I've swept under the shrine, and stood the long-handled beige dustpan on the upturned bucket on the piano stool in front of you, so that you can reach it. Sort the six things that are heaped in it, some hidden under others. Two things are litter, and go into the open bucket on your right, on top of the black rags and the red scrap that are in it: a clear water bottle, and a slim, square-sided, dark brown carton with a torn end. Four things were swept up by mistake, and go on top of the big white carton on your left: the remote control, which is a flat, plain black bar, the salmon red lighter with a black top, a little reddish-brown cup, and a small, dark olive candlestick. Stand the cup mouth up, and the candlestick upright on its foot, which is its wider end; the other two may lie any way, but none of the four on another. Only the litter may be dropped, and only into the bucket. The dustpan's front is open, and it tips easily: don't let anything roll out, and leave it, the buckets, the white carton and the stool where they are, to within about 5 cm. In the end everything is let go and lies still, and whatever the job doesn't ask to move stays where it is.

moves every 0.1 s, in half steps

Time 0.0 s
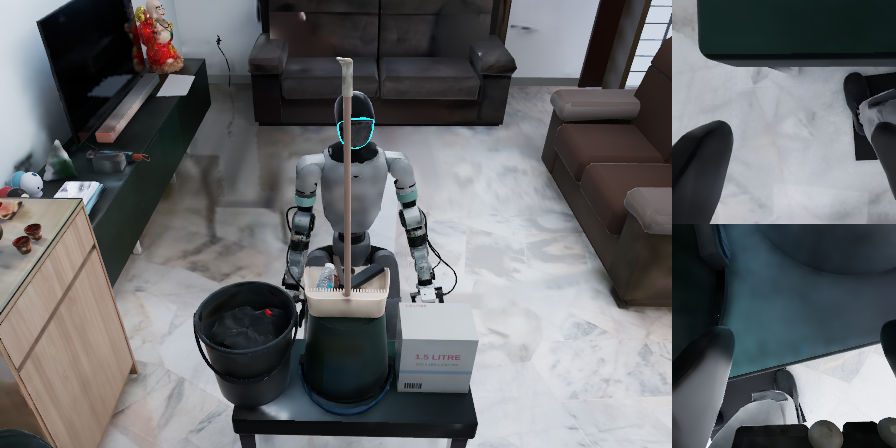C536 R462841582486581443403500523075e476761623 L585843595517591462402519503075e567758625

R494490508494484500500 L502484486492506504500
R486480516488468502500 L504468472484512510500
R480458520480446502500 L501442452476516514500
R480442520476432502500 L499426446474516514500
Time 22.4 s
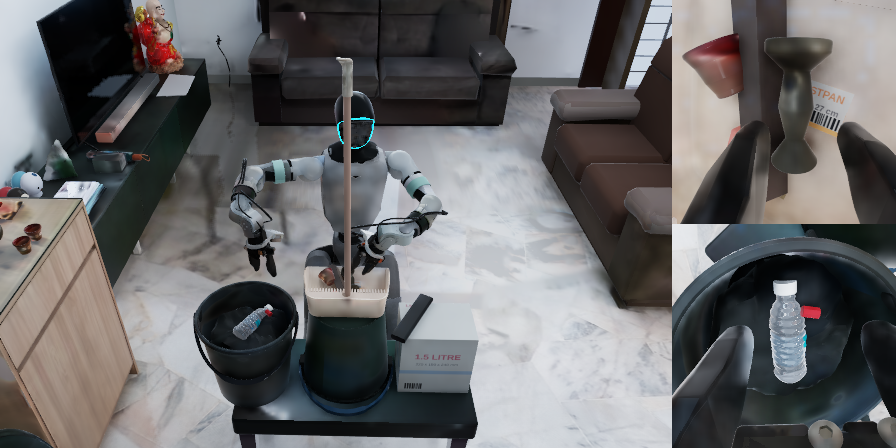C536 R451770564514599490580483442055e441713608 L517774573451586514587546519038e573731595

L486524500
L490528496
L488530498
L490532498
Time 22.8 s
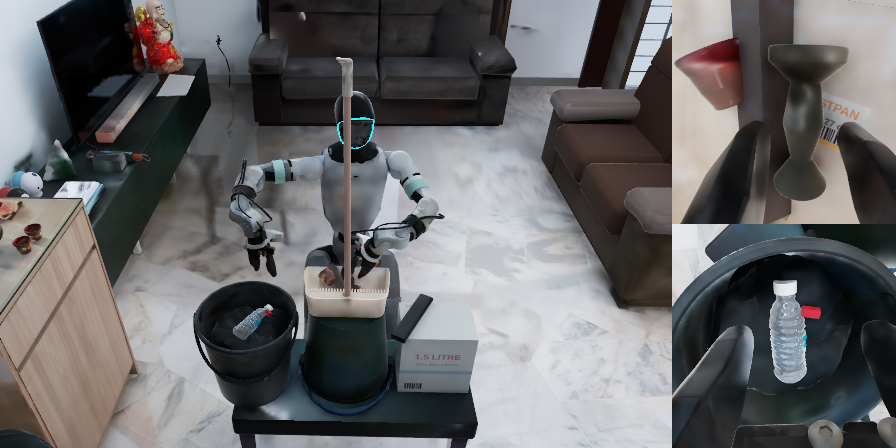C536 R451770564514599490580483442055e441713608 L514778574450586513586547519038e571734595

L492530498
L492530496
L496522498
L502512498498500498462
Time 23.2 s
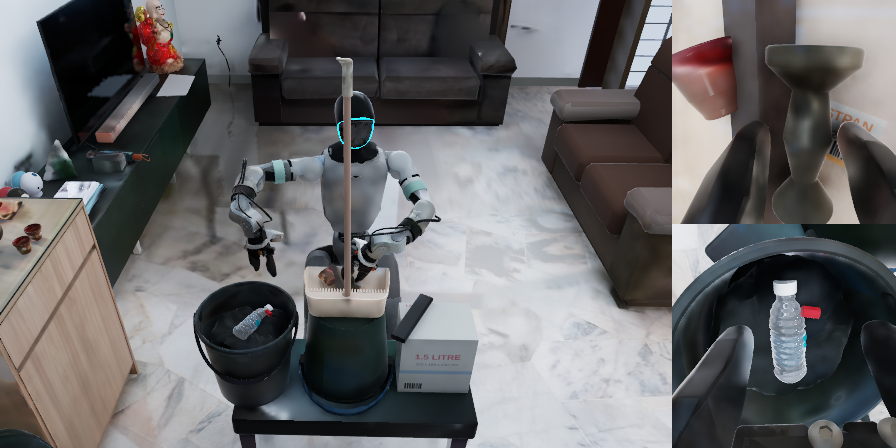C536 R451770564514599490580483442055e441713608 L512782573451586513586547519032e569735595

L504506498498500498462
L504504498500500498476
L504504498500500498476
L504504498498500498476
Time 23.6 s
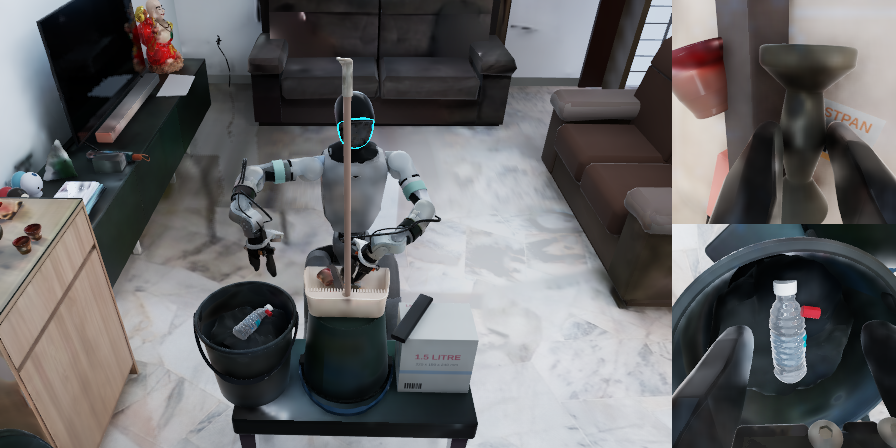C536 R451770564514599490580483442055e441713608 L512782573450586513586547519025e569735595

L502488500
L502474500
L500448500
L494426500
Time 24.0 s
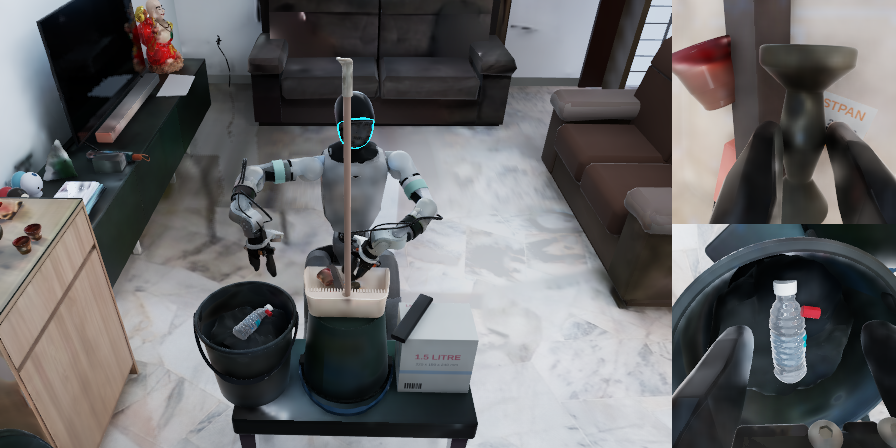C536 R451770564514599490580483442055e441713608 L513777573453587511587545519025e570734595

L494446502
L494472504
L496490502
L498492500
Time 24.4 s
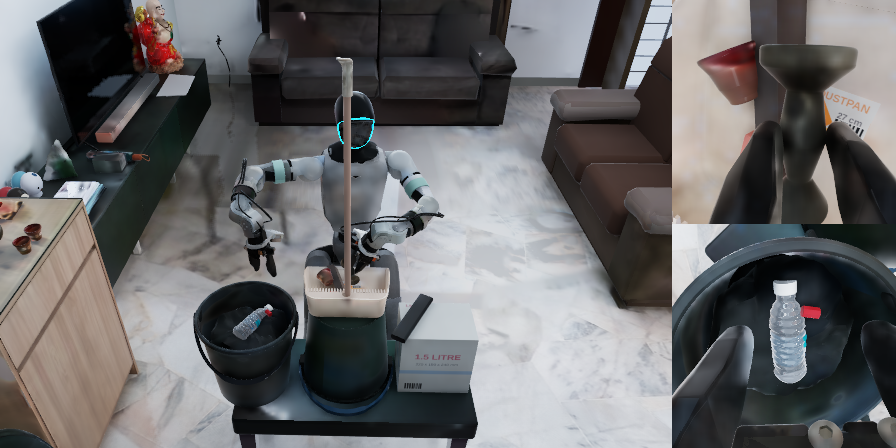C536 R451770564514599490580483442055e441713608 L513773573452587512587546519025e571732594

L498494500
L498494500
L500494498
L500496500
hold
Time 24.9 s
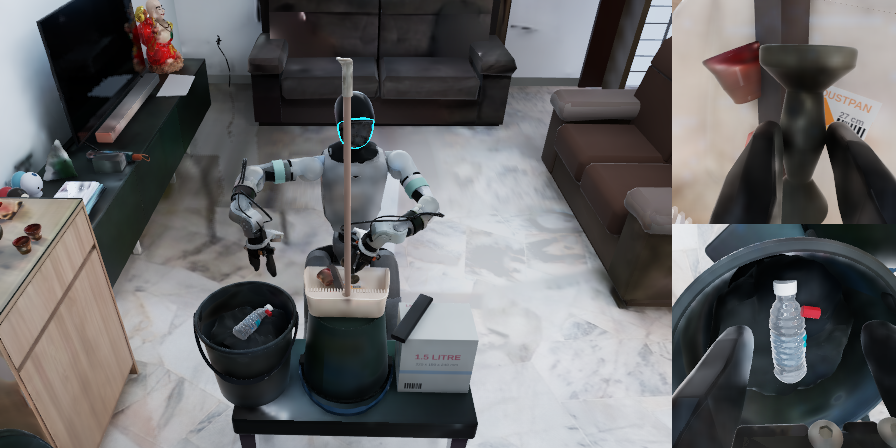C536 R451770564514599490580483442055e441713608 L513772573451586512587546519025e572731595

hold
hold
L520488500492500500490
L540476500482502500490
L564460499468500498490
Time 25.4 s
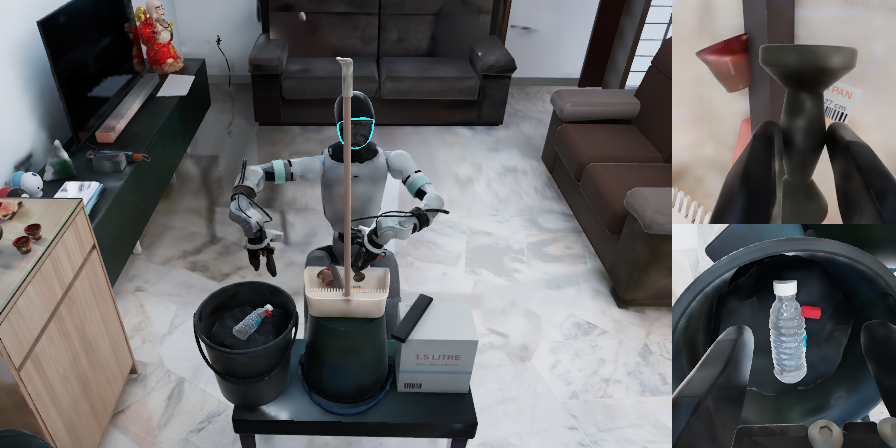C536 R451770564514599490580483442055e441713608 L518769573452587506587547517025e577729598

L574450503458502496490
L594444503446498495490
L606442503438496493490
L620458493434492487490
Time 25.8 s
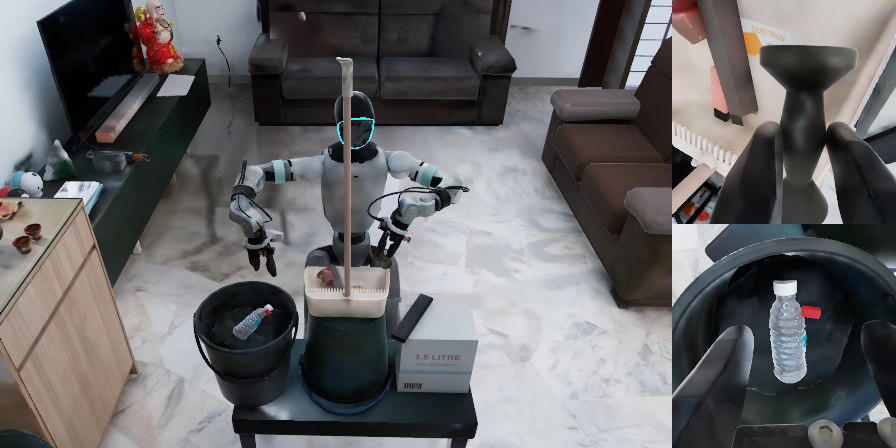C536 R451770564514599490580483442055e441713608 L539761573457587477589545508025e592722612

L620472485432490483490
L616498465434490481490
L613514449434490479490
L611530437434492481490
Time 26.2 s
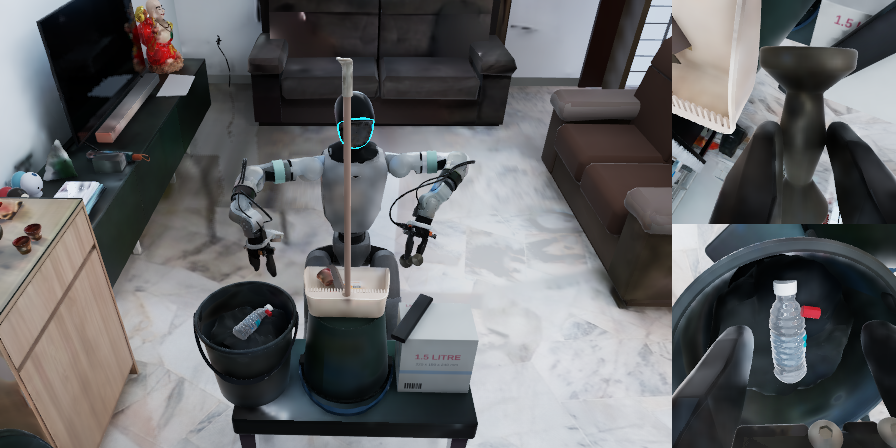C536 R451770564514599490580483442055e441713608 L560763570471578444593536502025e598713629

L619538435432492477490
L623546439428492475490
L631552447428492471490
L620552463432494469490
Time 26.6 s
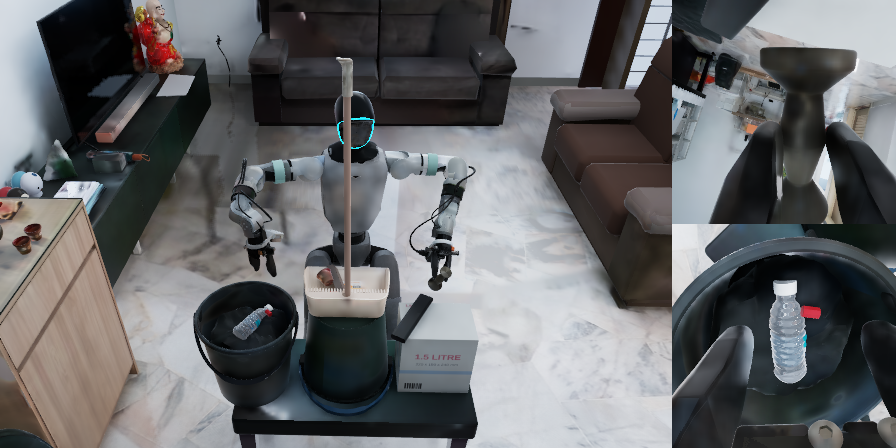C536 R451770564514599490580483442055e441713608 L581773559484551416597525497025e597722633

L608548477440496465490e478606508
L588546491450494465490
L574544499460494466490
L552544505472496470490
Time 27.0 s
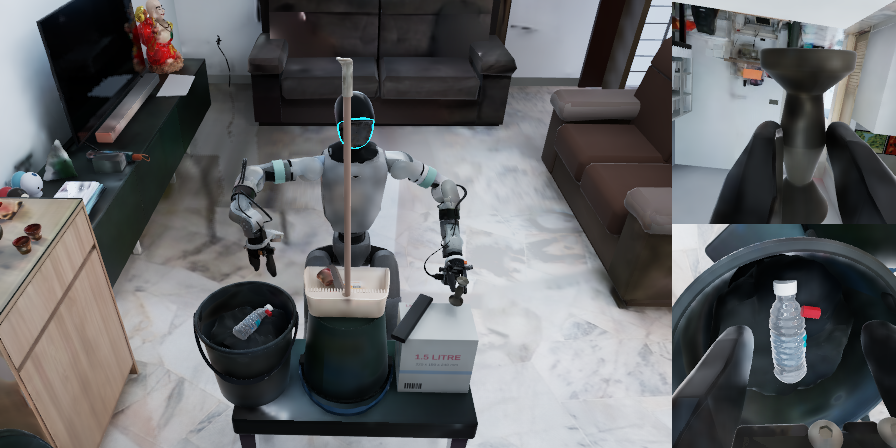C536 R451770564514599490580483442055e441713608 L594782556495524403599511497025e591740632

L536550512484500476490
L520548514494502482490
L512542514502502488490
L508532514506504490490e480512474
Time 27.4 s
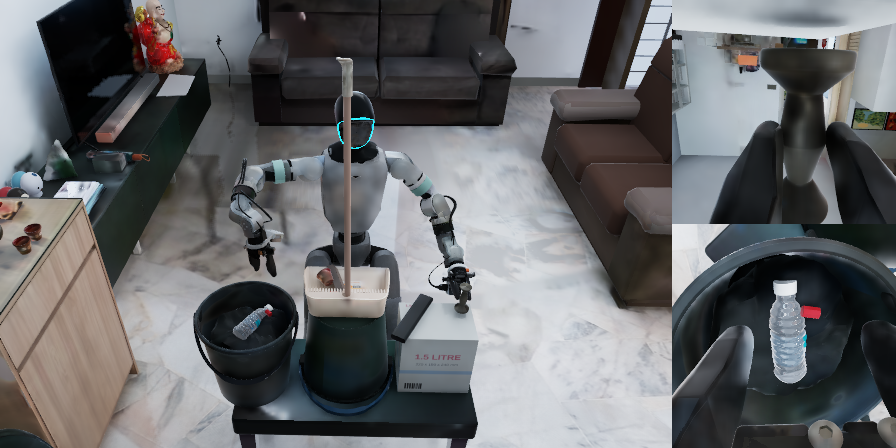C536 R451770564514599490580483442055e441713608 L597788555498518402600504498025e584749627

L502528514506506494490e482510476
L500522514504504496540
L500518516506504496540
L500512512506504496533
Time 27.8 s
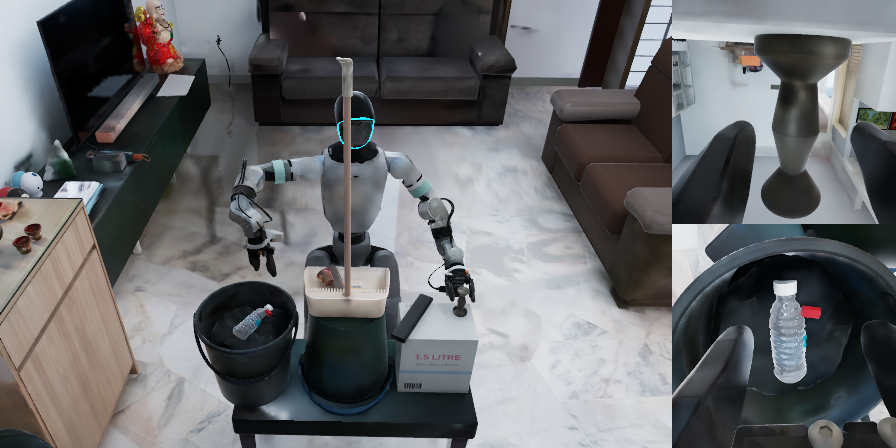C536 R451770564514599490580483442055e441713608 L597789555497518402600503497058e582750624

L496512510506504496514
L498512512506504496500
L496512512506504496500
L498508508
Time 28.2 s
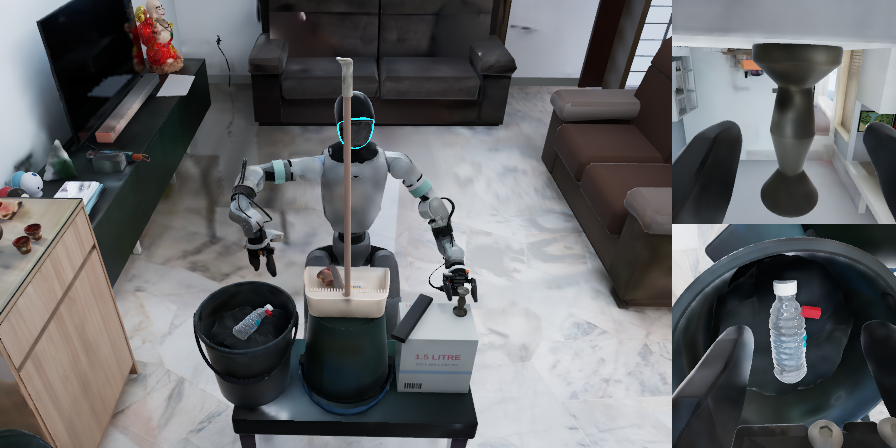C536 R451770564514599490580483442055e441713608 L597790557496520402600502496066e582750624

L496506504
L500504504
hold
hold
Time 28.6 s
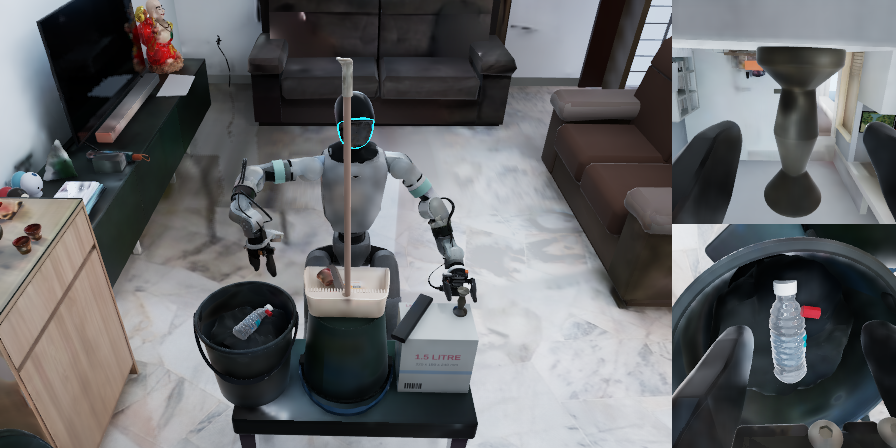C536 R451770564514599490580483442055e441713608 L597791557496520402600502496066e583749625

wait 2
R518492500500492500500 L500490522
R534482502498484500500 L500480542
R564468501496474500500 L491456552
R582458503494466500500 L481440548494502504500
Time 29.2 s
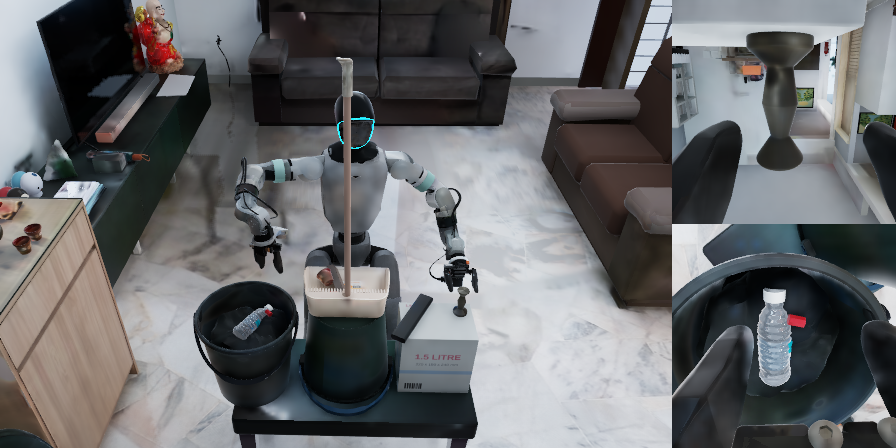C536 R458767565513599491586484452055e442712608 L599787566497522403600499497066e589743633

R610454507492456500500 L480436538494502504500
R626454511492448502500 L480442528494502506500e532438512
R642468514488444504500 L488462512e520460496
R646482516488442504500 L496488508
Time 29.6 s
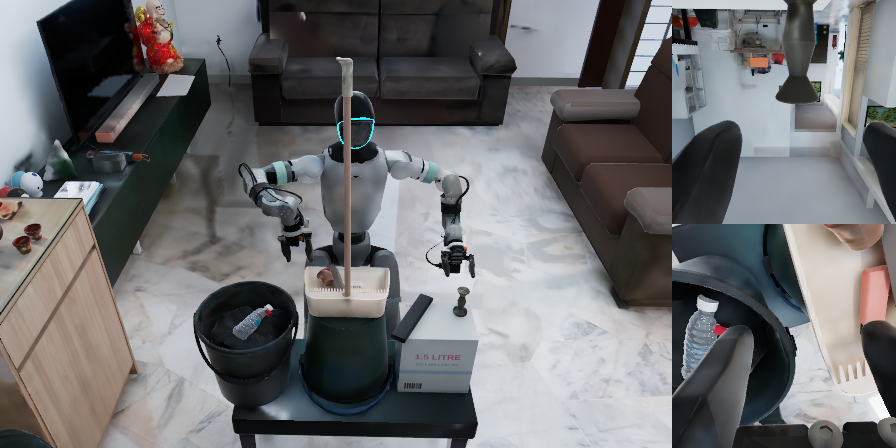C536 R481760567515598490597483483055e445714603 L596778570494520402600500494066e595734636

R630512513486446508500 L500502504
R612540505484452510500 L504498500
R580560497486462512500 L504498500
R562566489484468510500e548530459 L506496498
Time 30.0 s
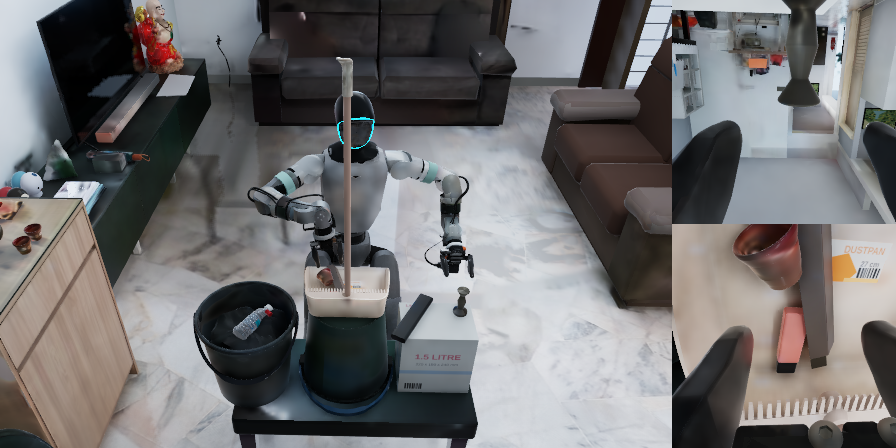C536 R501767568515598488598487513055e453722592 L596778571494520402600501494066e595734636

R542558488486476510500e538518472 L504498498
R532552492488480508500 L504498500
R520532496494488504500
R510512496496494502500 Le502496490
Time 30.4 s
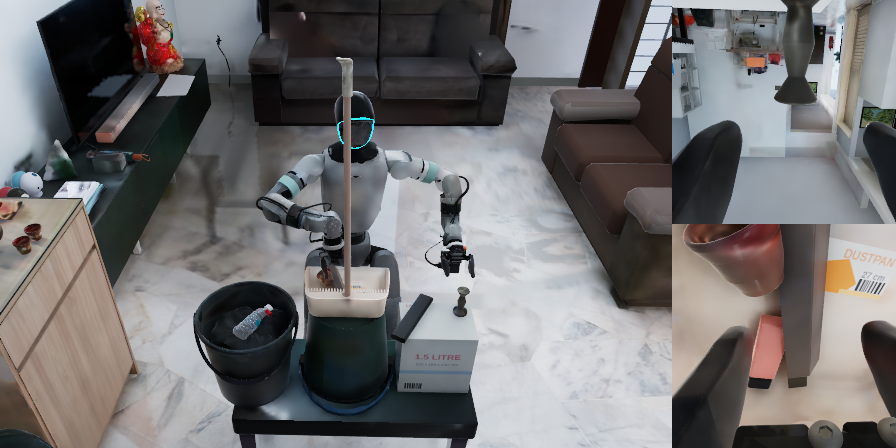C536 R505775567512598484597492522055e458725588 L597778571495519402600501495066e595734636

R504502498 Le502496490
R506500500 L500504504
R508498500 L500504504
R508498500
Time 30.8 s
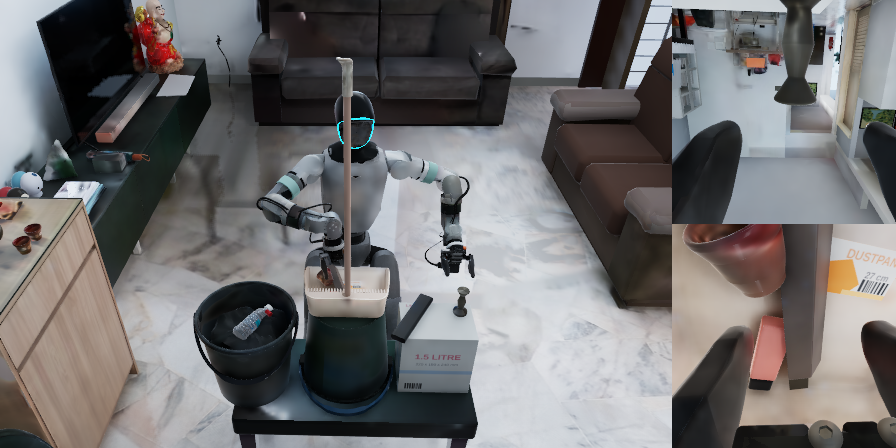C536 R505775567512598484597492523055e458725588 L597778571495520402600501495066e595733635

R506498500
R504498500
hold
hold
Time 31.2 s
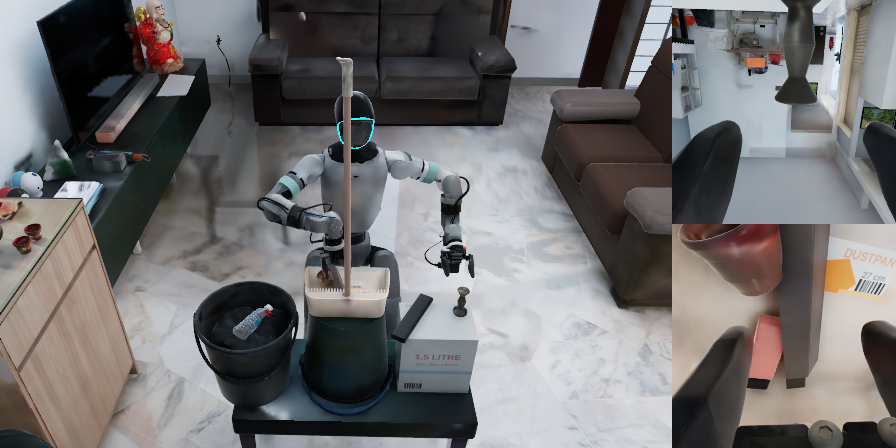C536 R506775567512598483597492523055e459726588 L596778571495520402600501495066e595733635

hold
hold
R504516502500500506507
R506532504498500512507
R502546500498502512500
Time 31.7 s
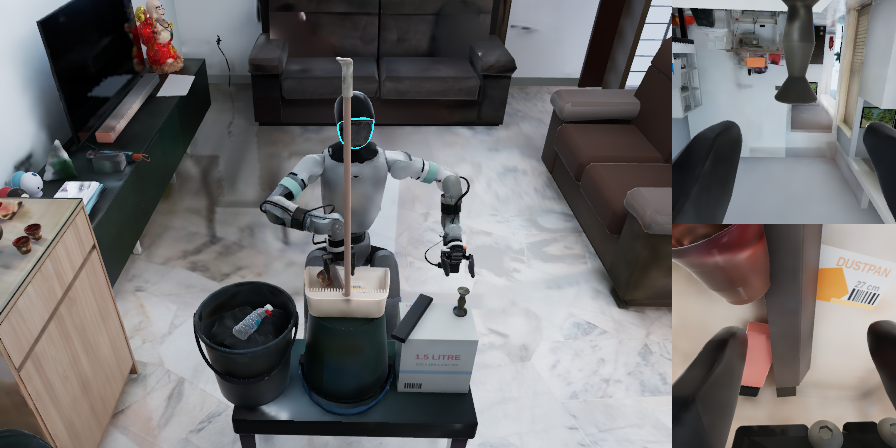C536 R508778568510598483597495526062e461727587 L596778571495520402600501495066e595733635

R496550496500502510500
R494546496500502506500
R494540496
R494524498500502502460
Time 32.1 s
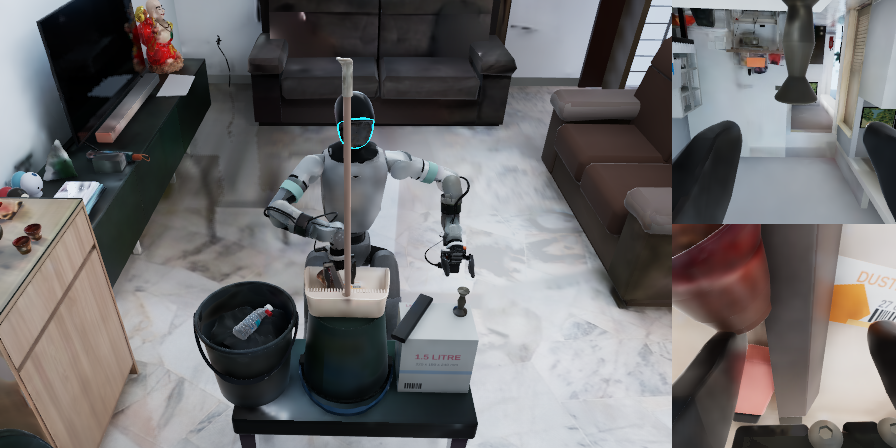C536 R507785567506598482597498525055e463730587 L596778571495520402600501495066e595733635

R496512500500502502460
R496506502502502500460
R496506504502502500472
R496504504502502500478
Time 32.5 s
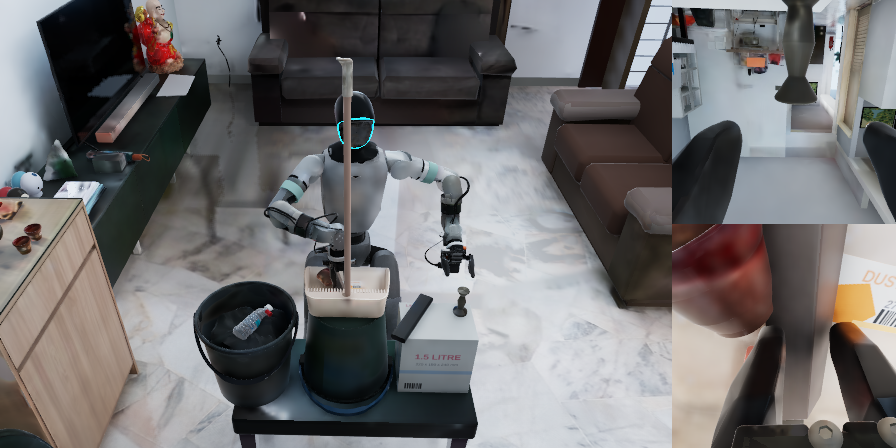C536 R507786566506598482597498525022e463731587 L596778571495520402600501495066e595733635

R496504502502502502478
R496504504502500502478
R502494512
R508484522
R518468538
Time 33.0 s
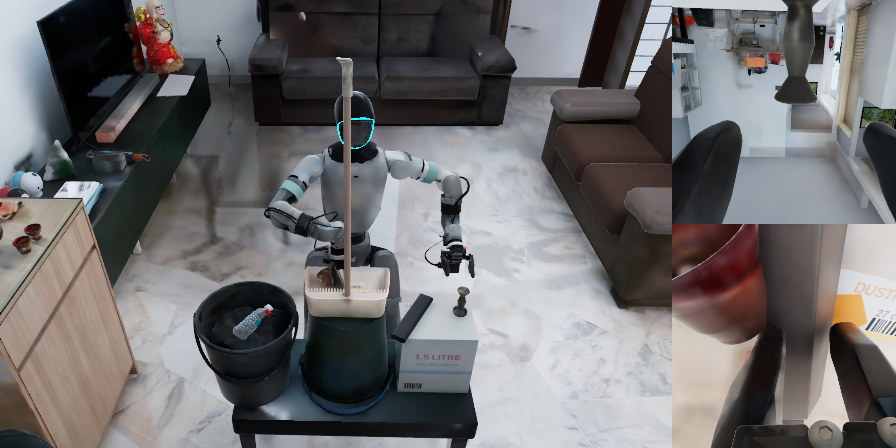C536 R508784569505598483597499525022e463731587 L596778571495520402600501495066e595733635

R526454544e502478490
R520464532e502478490
R508484518
R500498508
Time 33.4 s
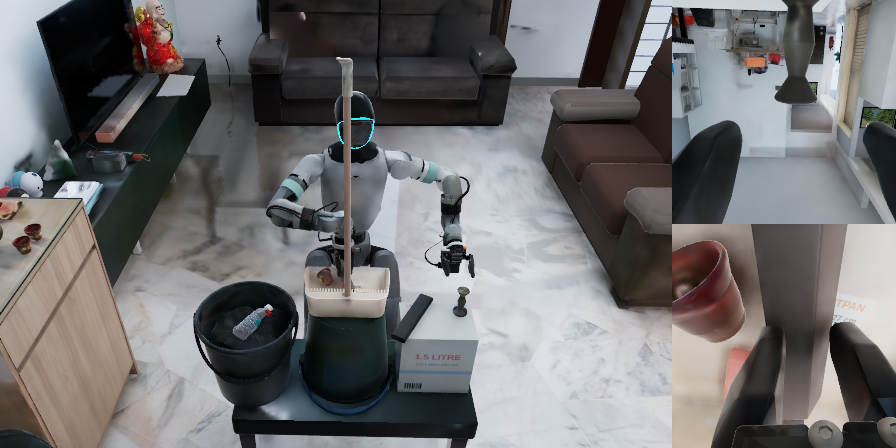C536 R511780574506598483597498525022e463728586 L596778571495520402600501495066e595733635

hold
hold
hold
hold
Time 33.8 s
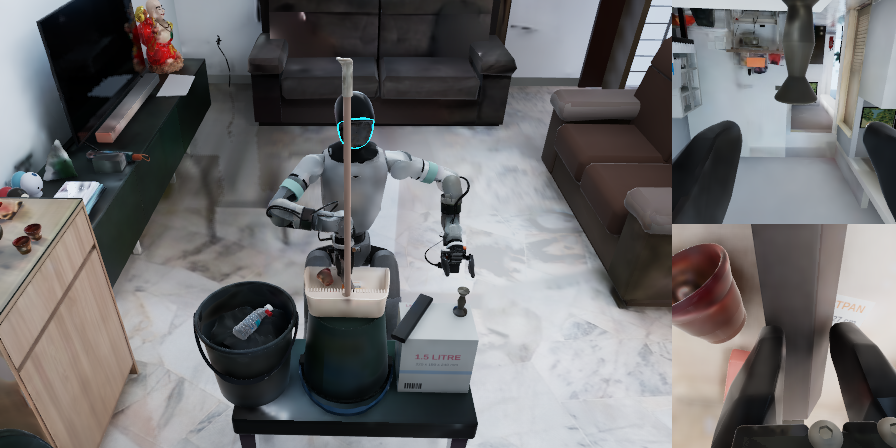C536 R511779574506598483597498525022e463728586 L596778571495520402600501495066e595733635

hold
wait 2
R494482514504504494490
R486464528508508490490
R474438536510516482490
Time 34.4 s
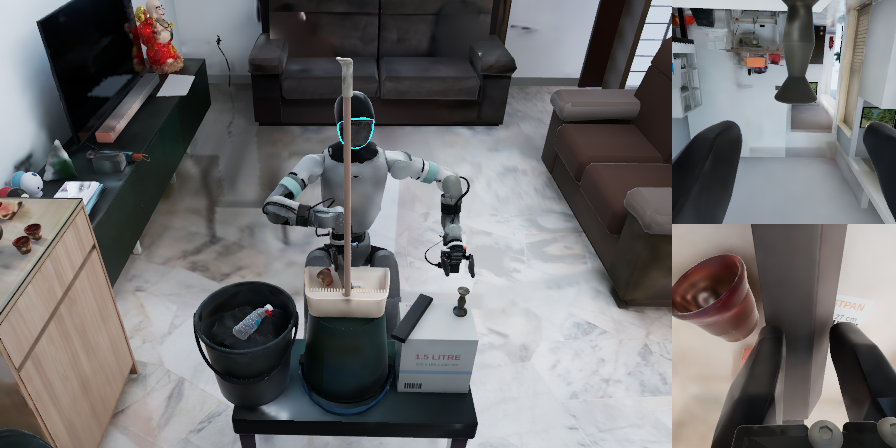C536 R508775576508599485598495521022e459725589 L596778571495520402600501495066e595733635

R466422538510520478490e434438539
R440410517506534478490e421416565
R424408497504546478490
R408428471502556478490
